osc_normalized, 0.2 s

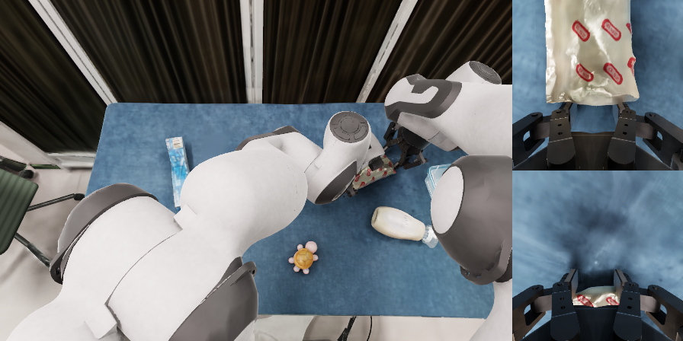R 570 -404 20, -8 21 -97, -92 -38 -1, 43. L 501 -248 19, 6 -16 -99, -93 -38 1, 43. Camera 179 -34 851, 40 1 -92, -2 -100 -2

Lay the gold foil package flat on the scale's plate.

[-0.026, -0.010, 0.068, 0.000, 0.000, 0.000, 0.00, -0.028, -0.008, 0.072, 0.000, 0.000, 0.000, -0.01]
